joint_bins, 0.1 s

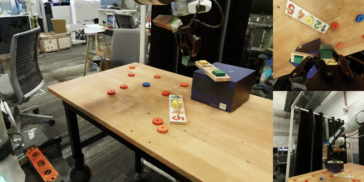R joints 7 17 -13 -103 4 133 9, 691 -67 178, 22 -4 -97, 30 95 3, 39. Camera 12 -583 397, 58 71 -40, 78 -63 0

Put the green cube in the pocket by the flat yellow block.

128 136 126 142 128 122 136 0
